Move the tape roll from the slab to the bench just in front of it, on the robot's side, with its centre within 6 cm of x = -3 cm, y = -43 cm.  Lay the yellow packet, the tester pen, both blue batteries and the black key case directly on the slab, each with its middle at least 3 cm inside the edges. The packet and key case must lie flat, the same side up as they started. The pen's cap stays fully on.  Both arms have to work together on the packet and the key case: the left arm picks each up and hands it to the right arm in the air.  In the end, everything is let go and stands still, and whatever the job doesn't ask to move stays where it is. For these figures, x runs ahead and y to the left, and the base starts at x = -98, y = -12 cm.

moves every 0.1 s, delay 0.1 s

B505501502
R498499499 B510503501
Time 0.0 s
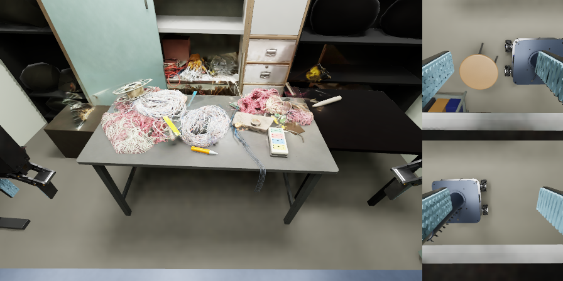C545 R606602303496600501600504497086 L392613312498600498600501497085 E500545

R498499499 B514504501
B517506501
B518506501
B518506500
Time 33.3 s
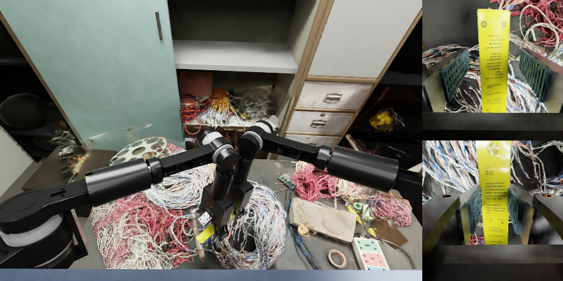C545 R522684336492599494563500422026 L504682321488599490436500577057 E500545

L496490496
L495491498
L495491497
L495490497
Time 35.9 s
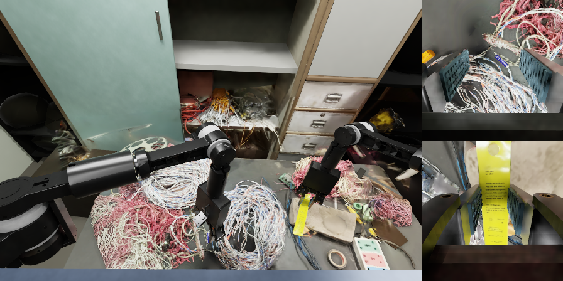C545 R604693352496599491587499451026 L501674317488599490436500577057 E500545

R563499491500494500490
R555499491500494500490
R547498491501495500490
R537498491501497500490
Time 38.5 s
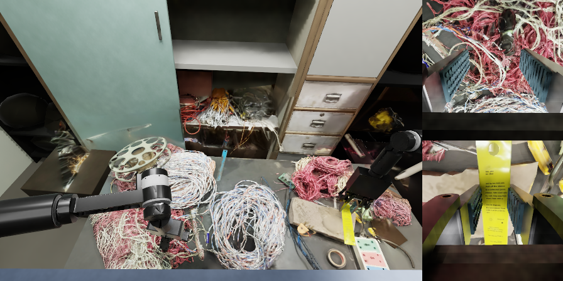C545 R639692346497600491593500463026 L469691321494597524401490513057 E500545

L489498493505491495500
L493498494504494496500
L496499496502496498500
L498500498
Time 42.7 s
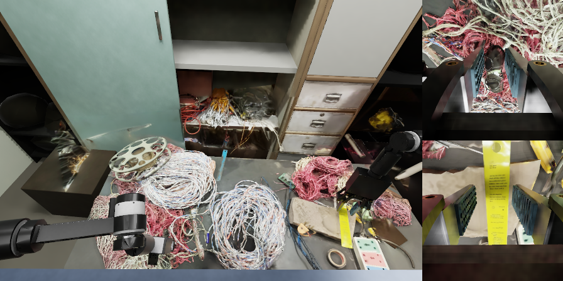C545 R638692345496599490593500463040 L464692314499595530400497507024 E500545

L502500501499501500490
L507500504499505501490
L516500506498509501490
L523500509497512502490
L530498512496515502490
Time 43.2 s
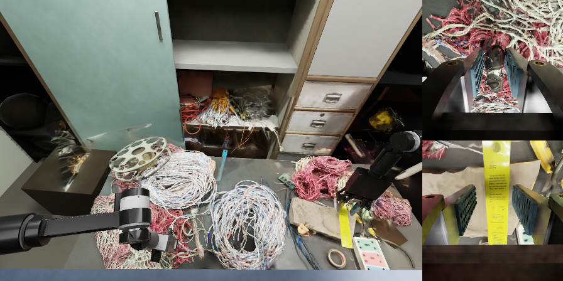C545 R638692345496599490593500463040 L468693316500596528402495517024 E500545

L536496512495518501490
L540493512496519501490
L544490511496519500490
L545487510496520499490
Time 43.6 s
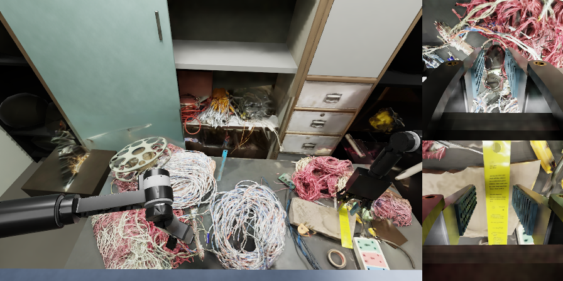C545 R639692345496599490593500463040 L483691321504598521410495544023 E500545

L545485509497519499490
L543484507498518499490
L539484505498516498490
L533486503498513498490
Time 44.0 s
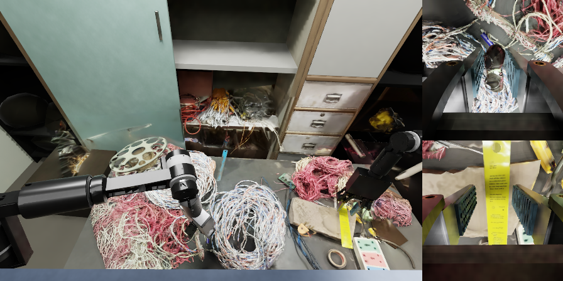C545 R639692345496599490593500463040 L501684325511598514427498568023 E500545

L525489502499510499490
L515493500500506499490
L505497500
hold
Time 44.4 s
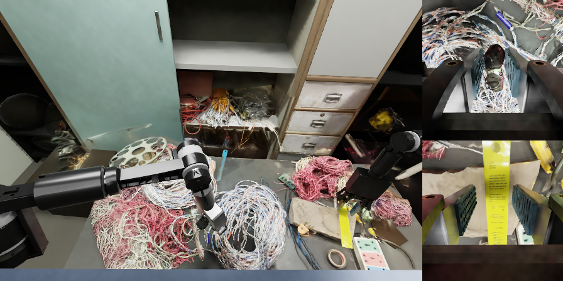C545 R639692345496599490593500463040 L510681325514598511436500577023 E500545

hold
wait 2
R497500501
R488500504500501500500
R475499507500503501500
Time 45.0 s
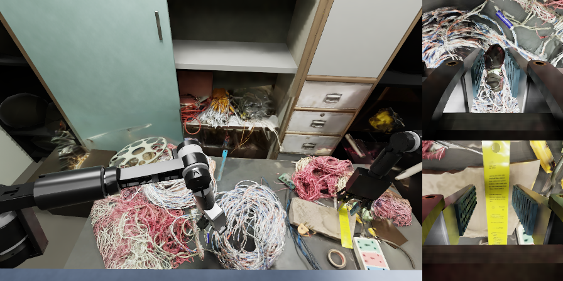C545 R638692346496599490593500462040 L510680325514598511436500577023 E500545

R463498509500504501500
R452498510500505501500
R442497511500506502500
R434495510499506502500
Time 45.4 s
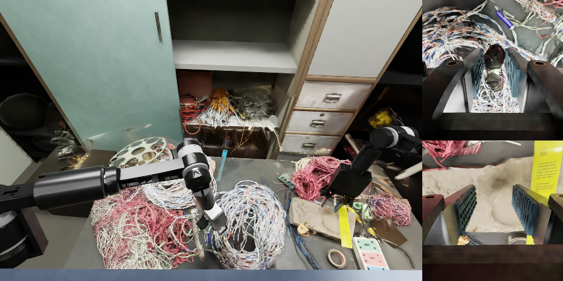C545 R621692350494599491589501455040 L510680325514598511436500577023 E500545

R429493507499507501500
R424492504499508501500
R420490500499507502500
R420488496499507501500
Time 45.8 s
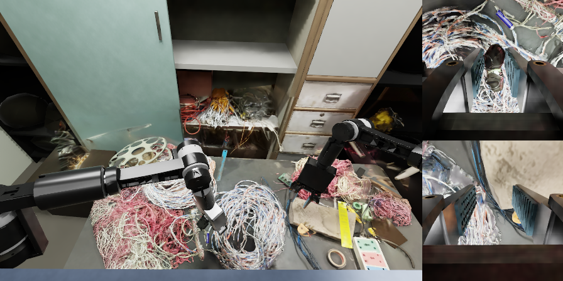C545 R590689352491599490582502443040 L510680325514598511436500577023 E500545

R422487491499508501500
R424486487499508501500
R428486484499507500500
R432485481499506500500
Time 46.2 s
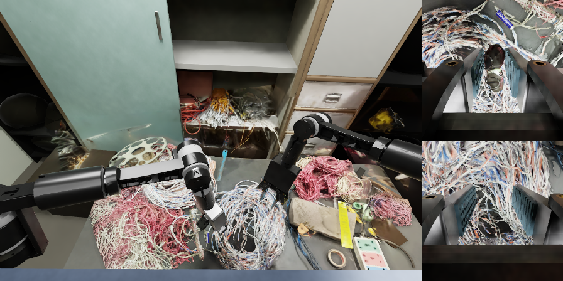C545 R557683348488599490573502432040 L510680325514598511436500577023 E500545

R440486480499506500500
R447487480499505500500
R456489481499504500500
R465491483499504500500
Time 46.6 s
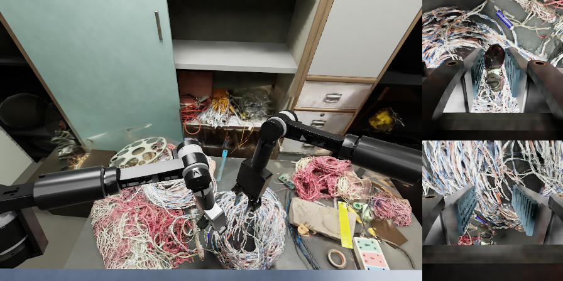C545 R532677340487599489566500425040 L510680325514598511436500577023 E500545

R475493487
R486496493500501500500
R495498498
hold
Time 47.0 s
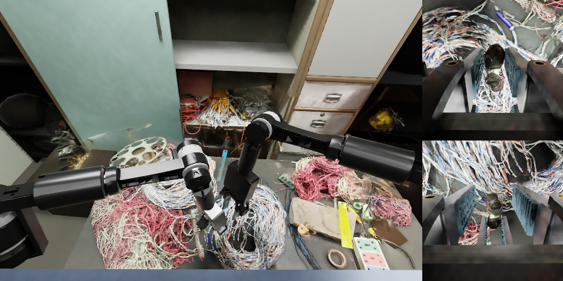C545 R522675335487599489564500423040 L510680325514598511436500577023 E500545

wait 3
R495508495
R485523487
R482525485
R490512491
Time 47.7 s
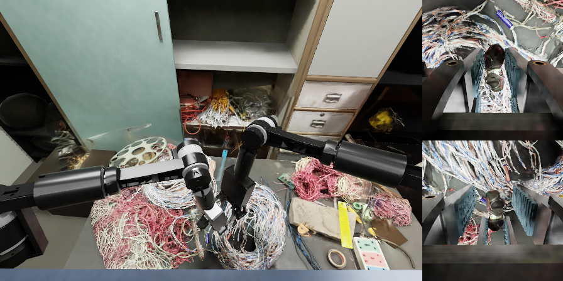C545 R519680333488599489564500423040 L510680325514598511436500577023 E500545

R498503497
hold
hold
hold
R500500500500500500491
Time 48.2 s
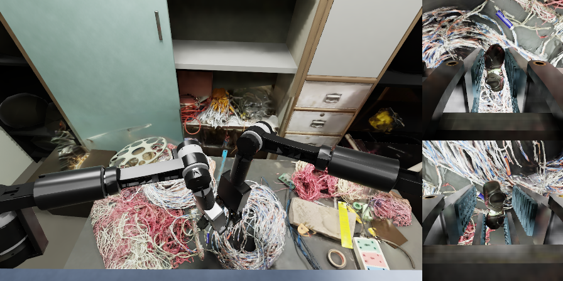C545 R517682331487599489564500423040 L510680325514598511436500577023 E500545

R500500500500500500491
R500500500500500500483
R499500500500500500483
R500500500500500500483
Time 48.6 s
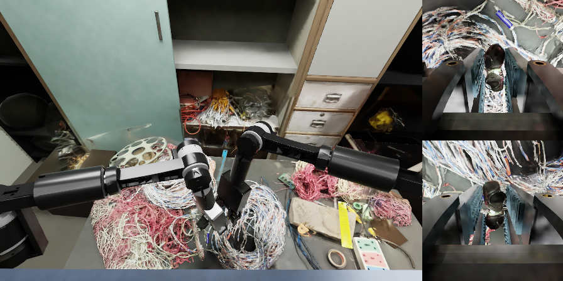C545 R517682331487599489564500423024 L510680325514598511436500577023 E500545

R500500500500500500485
R500500500500500500491
R500500500500500500491
R500500500500500500491
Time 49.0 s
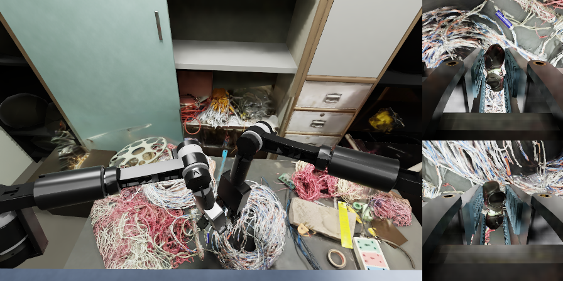C545 R517682331487599489564500423024 L510680326514598511436500577023 E500545

hold
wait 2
L501500500500500500527
L500500499500500500527
L500500499500500500522
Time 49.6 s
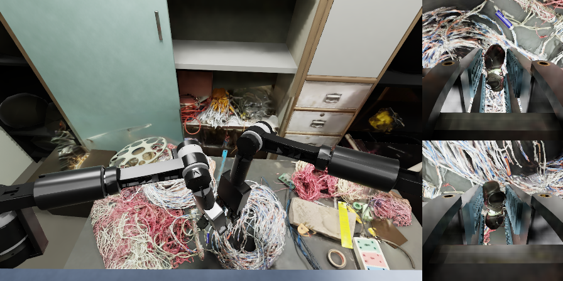C545 R517682331487599489564500423024 L510680326514598511436500577036 E500545

L500500501500500500506
hold
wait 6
L497500501
L489500504
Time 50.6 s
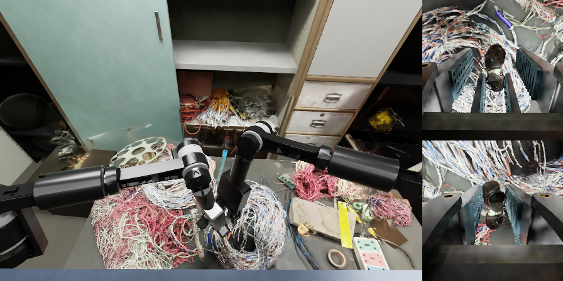C545 R517682331487599489564500423024 L510680326514598511436500577048 E500545

L478500507
L467499510
L459498510500500501500
L452497510
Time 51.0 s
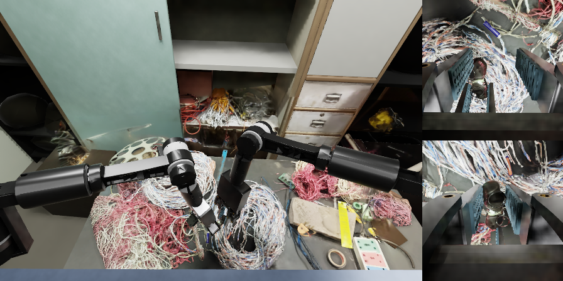C545 R517682331487599490564500423024 L500680328514598511437500577049 E500545

L445496510
L443493506
L442491501
L442491498
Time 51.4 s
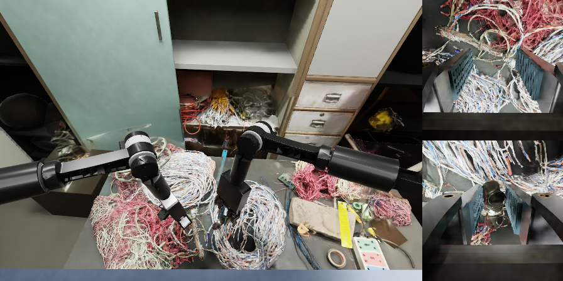C545 R517682331487599490564500423024 L477678331513598511436500577049 E500545

L446489493
L452488490
L458488488
L462489487
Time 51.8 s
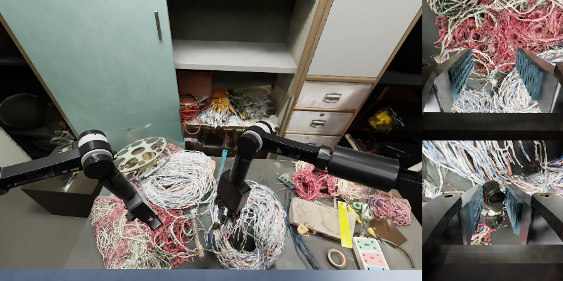C545 R517682331487599490564500423024 L456673328513598511436500577049 E500545

L469490487
L476492489
L483494491
L491496495
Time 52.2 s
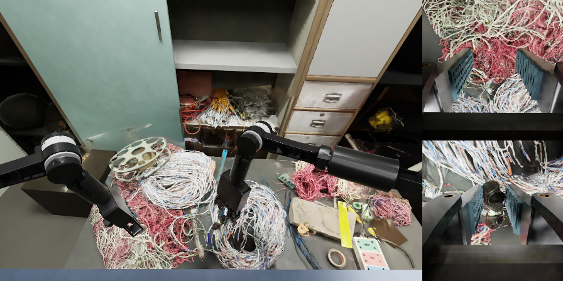C545 R517682331487599490564500423024 L444669322513598511436500577049 E500545

L497499499
hold
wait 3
R503500502
R512503507500498500490
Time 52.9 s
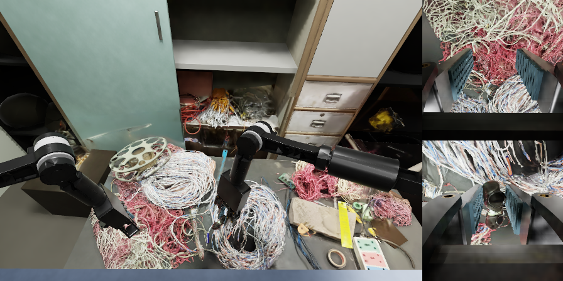C545 R517682331487599490564500423024 L443668321513598511436500577049 E500545

R524506513501496500490
R536509518501495499490
R547511522500494498490
R555511522500492498490
